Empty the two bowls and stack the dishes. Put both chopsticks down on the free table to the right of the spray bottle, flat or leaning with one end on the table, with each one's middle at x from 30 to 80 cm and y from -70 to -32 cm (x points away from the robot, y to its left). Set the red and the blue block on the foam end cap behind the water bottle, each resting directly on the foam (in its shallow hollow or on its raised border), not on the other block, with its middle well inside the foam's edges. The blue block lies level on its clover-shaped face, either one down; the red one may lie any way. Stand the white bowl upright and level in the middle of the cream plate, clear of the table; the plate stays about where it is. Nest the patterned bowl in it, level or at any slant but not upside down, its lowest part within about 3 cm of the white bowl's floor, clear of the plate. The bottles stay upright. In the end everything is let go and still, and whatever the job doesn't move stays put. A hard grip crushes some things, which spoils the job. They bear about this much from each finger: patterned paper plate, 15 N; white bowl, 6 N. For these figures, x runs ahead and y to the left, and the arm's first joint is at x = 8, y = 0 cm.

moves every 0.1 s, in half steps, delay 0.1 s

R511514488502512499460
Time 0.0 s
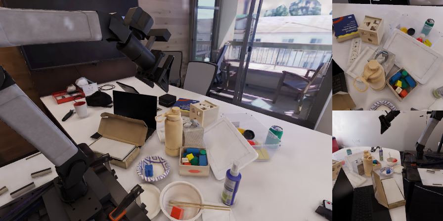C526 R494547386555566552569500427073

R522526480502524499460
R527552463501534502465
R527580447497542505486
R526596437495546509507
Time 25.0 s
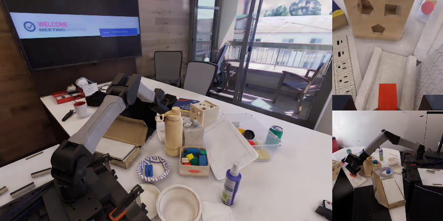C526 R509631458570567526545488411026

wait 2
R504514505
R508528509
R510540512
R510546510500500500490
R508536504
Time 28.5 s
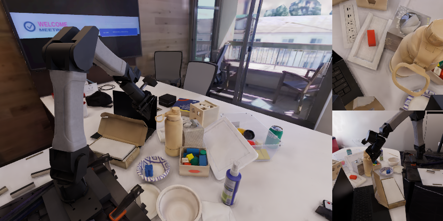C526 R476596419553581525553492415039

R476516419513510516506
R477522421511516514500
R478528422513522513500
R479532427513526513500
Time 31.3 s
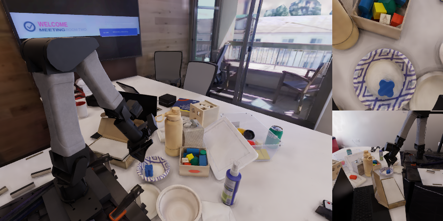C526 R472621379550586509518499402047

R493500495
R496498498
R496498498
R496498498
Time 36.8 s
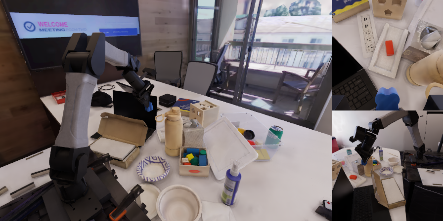C526 R473589441551582526555492417032

R525566557499474508490
R540566550503480507490
R545566546505482509490
R545566543506484508490
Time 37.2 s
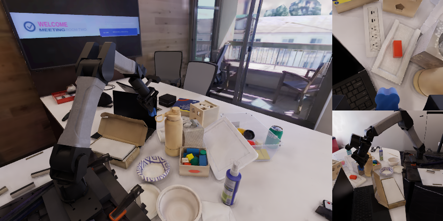C526 R478600446546584528562492422032

R543566543508484509490
R540568542508484509490
R538570541506484511490
R540570540506486508490
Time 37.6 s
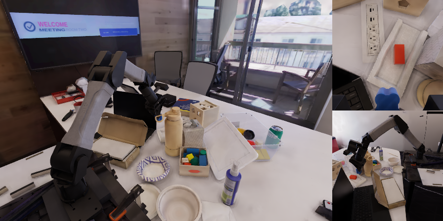C526 R486612450542586529565494424032

R539568535506488508490
R524550527505490506490
R520542525504490505490
R516534526505490503490
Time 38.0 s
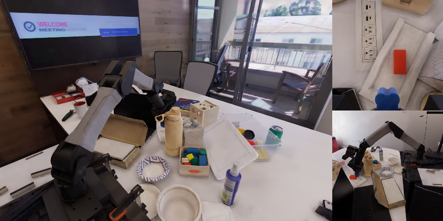C526 R493622452539587530566496425032

R516532529505490503490
R515534521504492505490
R511532514503492503490
R508528509503494503490
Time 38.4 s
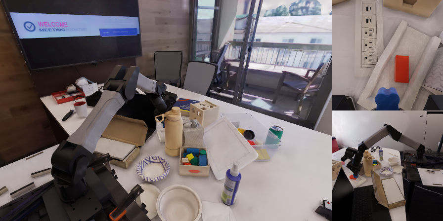C526 R496626455538587532567498426032

R503526510501494502490
R503526513503494503490
R504526515503494503490
R506526513503494503490
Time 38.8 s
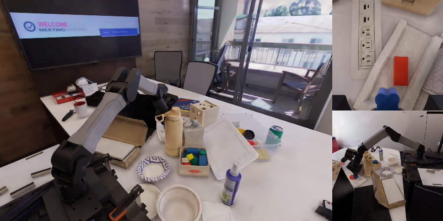C526 R498629455537587532568498426032

R506522511501494502490
R503516510501494502490
R499512508501494502490
R496510508501494502490
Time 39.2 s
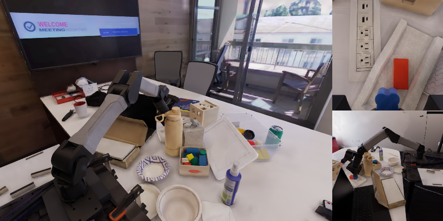C526 R499630455537587532568498426032

R498510507501494502490
R495510507501494502490
R497510505
R497508505
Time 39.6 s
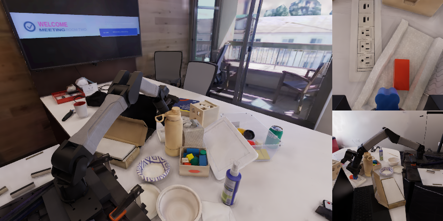C526 R499631456537587532569498427032

R497508503
R497508500
R496508498
R497506497
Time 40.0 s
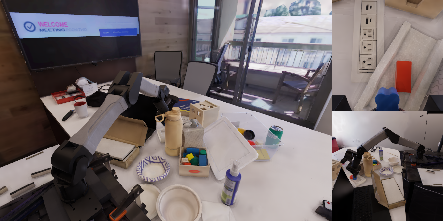C526 R499631456537587534570499428032

R497506497
R497506497
R497506497
R497506497
R497506497
R497506497
R497506497
R496512495501500502490
R496518495504500499490
R491530489503500500490
R490540478497502503490
R495522484
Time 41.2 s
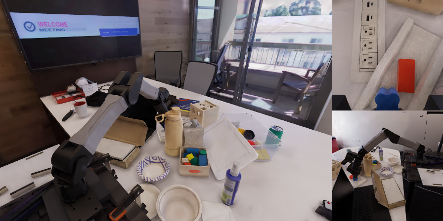C526 R498635456535587535570500429032

R502502496
R504490499
R504492499
R504492499502502496514
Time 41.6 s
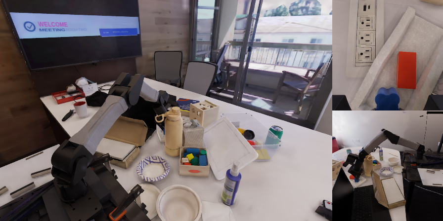C526 R497638454534588533570500429032

R503492497502502496514
R498466488497506497512
R493442475493510498500
R472396466489522493500
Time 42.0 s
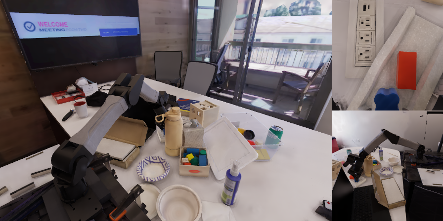C526 R497639454534588533570500429047

R454350460487534484500
R467348472493532482500
R445334486494530477500
R425342478490532475500
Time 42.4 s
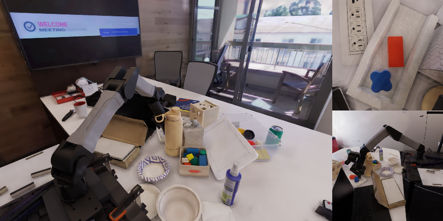C526 R492629449539589524562494422047

R419346445482528478500
R441376447485522484500
R454362437487518484500
R476356414488512489500
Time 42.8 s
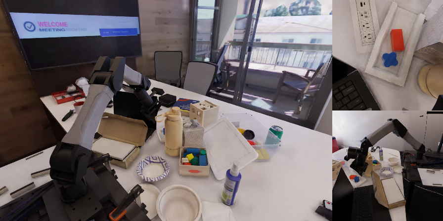C526 R478615447545588516556486418047

R493378418490510490500
R497370404489502493500
R509374400491500495500
R517376375486496499500
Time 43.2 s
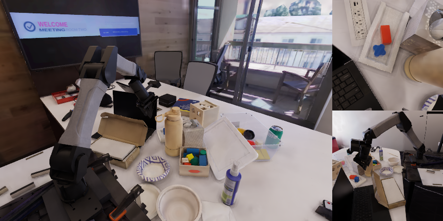C526 R475602438546588511554482418047

R520396401490496498500
R523410411492494499500
R516424415491492502500
R510434399488490504500
